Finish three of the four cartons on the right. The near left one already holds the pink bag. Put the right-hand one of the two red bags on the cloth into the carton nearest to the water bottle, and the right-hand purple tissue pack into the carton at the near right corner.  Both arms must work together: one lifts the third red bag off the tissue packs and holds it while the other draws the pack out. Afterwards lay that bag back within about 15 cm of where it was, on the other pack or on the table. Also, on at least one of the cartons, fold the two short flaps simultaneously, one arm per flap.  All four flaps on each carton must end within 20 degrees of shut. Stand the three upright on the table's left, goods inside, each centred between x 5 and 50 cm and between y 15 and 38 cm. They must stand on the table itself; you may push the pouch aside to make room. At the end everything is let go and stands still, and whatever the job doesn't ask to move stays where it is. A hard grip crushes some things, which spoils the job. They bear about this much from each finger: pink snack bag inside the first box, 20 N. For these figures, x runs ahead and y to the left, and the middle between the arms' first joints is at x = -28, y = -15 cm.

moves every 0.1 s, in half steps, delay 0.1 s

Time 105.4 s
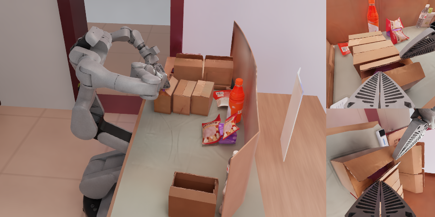C534 R506768711541567562536426557000e479702577 L500769734560569461445500416000e366709767

R498542500 L506538503
R500526498 L502524504
R500510500 L501508506
R500464502 L500464504
R500424502 L500424504
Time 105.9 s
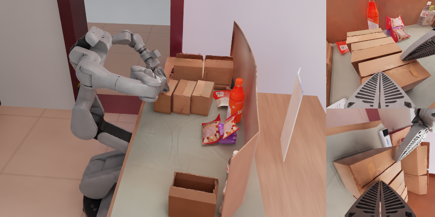C534 R505772711541567561537426557000e479705578 L501773735561569461446500416000e367710767

R506442499 L497446494
R506486495 L497488494
R504502496 L498500496
R502502498
R502502498
R502502498
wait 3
R488472481500500500540 L481470512500500498540
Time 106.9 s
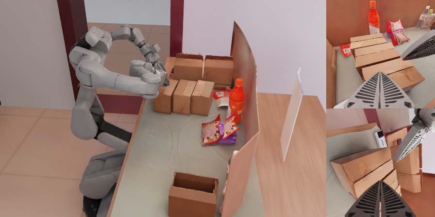C534 R505764711542567562536426556000e480700578 L501764735561569461446501416000e367709768

R476440462500500500540 L464440524500500498540
R475422454502500498540 L455434529498500502540
R475424452500500498540 L453436529498500502540
R475426454500502500540 L453438531500498502540
R477424454500502500540 L453436531500498502540
